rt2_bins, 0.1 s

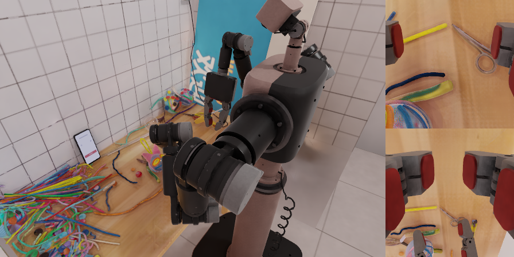R 335 -166 116, 1 18 -98, -100 8 1, 39. L 363 32 39, 21 -61 -76, -92 15 -37, 106. Camera -169 702 788, 49 -67 -56, -81 -59 0

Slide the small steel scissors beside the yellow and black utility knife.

0 128 128 128 128 128 128 166 129 132 128 128 128 128 0
